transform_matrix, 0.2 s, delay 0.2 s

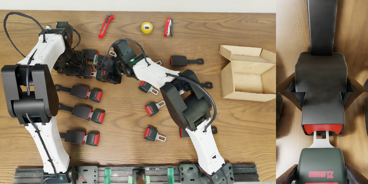R 408 150 20, 8 71 -70, 99 -11 -1, 50. L 421 239 22, -2 -16 -99, 99 -12 0, 49. Camera 60 28 788, 33 -4 -94, -2 -100 3
right matrix: 0.083 0.994 0.075 0.408 0.690 -0.112 0.715 0.150 0.719 -0.008 -0.695 0.020; gripper: 0.050
left matrix: 0.123 0.992 -0.017 0.421 0.979 -0.124 -0.159 0.239 -0.160 0.003 -0.987 0.022; gripper: 0.049

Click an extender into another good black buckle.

right matrix: 0.077 0.995 0.069 0.405 0.672 -0.103 0.733 0.162 0.737 -0.010 -0.676 0.025; gripper: 0.007
left matrix: 0.129 0.991 -0.030 0.417 0.972 -0.133 -0.196 0.229 -0.198 -0.004 -0.980 0.020; gripper: 0.006
